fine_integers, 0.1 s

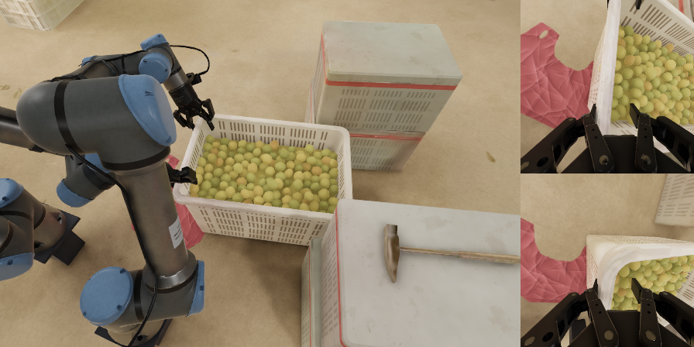R 545 -12 281, -1 -47 -88, 51 -76 40, 57. L 344 -111 285, 48 -12 -87, 52 -76 39, 57. Camera 42 -585 1073, 48 32 -82, 56 -83 0
54539,-1154,28075,25720,7067,-1945,5673,34434,-11124,28485,26381,9178,6273,5670

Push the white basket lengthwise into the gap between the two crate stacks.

54890,-2004,28636,25635,7015,-1908,5640,34644,-11438,29049,26240,9126,6324,5621
